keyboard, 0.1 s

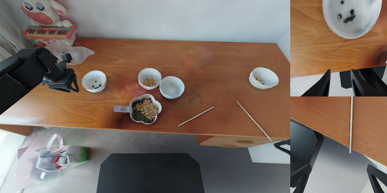R 495 463 88, -11 96 25, 92 0 40, 99. L -297 442 281, 14 99 -1, 99 -14 -9, 36. Base. Camera 567, 0 87 49, 100 0 0

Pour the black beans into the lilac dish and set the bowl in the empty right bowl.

L> x1 B 5 0 0.0
